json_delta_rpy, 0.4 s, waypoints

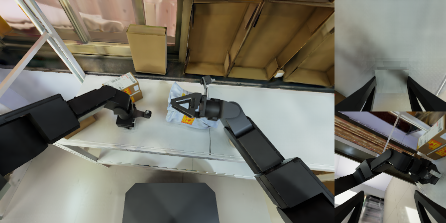R 478 -3 247, 18 98 0, 42 -7 -91, 77. L 516 194 23, -2 2 -100, -100 3 2, 47. Base. Camera 218 24 651, 50 0 -87, -1 -100 0

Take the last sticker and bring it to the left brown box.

{"right": {"position": {"x": 0.0, "y": 0.2, "z": 0.2}}, "left": {"position": {"x": -12.2, "y": -20.2, "z": 97.4}, "rotation": {"roll": -20.6, "pitch": -3.4, "yaw": -5.3}, "grip": 0.44}}
